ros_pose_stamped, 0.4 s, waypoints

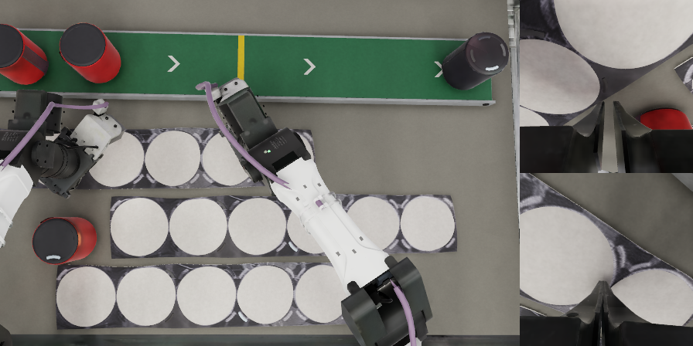R 430 -27 18, 29 18 -94, 51 -86 -1, 0. L 370 309 34, 3 -6 -100, -67 -74 2, 11. Camera 303 -12 878, 10 -3 -99, 1 -100 3
right_pose: {position: {x: 0.4299, y: -0.0273, z: 0.0183}, orientation: {x: -0.950, y: -0.261, z: -0.166, w: 0.049}}
right_gripper: {position: 0.0000}
left_pose: {position: {x: 0.3703, y: 0.3091, z: 0.0345}, orientation: {x: 0.933, y: -0.359, z: 0.027, w: 0.023}}
left_gripper: {position: 0.0107}

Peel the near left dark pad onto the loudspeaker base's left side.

right_pose: {position: {x: 0.4269, y: -0.0312, z: 0.0044}, orientation: {x: -0.949, y: -0.266, z: -0.160, w: 0.048}}
left_pose: {position: {x: 0.3791, y: 0.3081, z: 0.0288}, orientation: {x: 0.935, y: -0.353, z: 0.040, w: 0.015}}
left_gripper: {position: 0.0102}
